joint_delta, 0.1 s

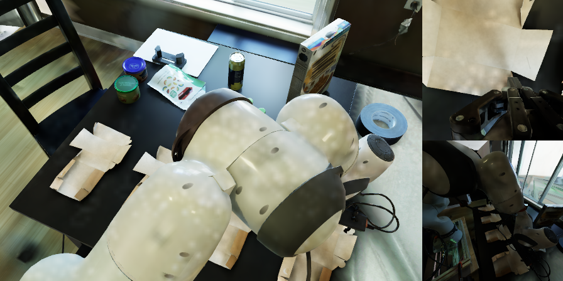R joints -39 43 0 -108 14 141 -51, 466 -346 36, -2 22 -97, -1 98 22, 2. Camera 0 -175 955, 56 14 -81, 24 -97 0

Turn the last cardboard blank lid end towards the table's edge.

R500500500500500501500531
